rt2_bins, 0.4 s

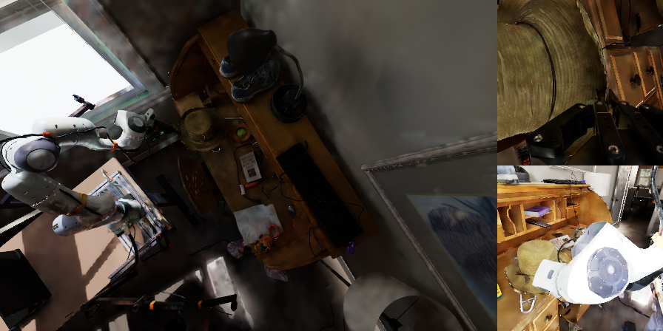R 540 175 89, 53 -42 -74, -62 40 -67, 5. Camera 595 -426 1302, 10 12 -99, 74 -67 0

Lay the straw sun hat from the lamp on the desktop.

0 135 130 111 130 126 125 254
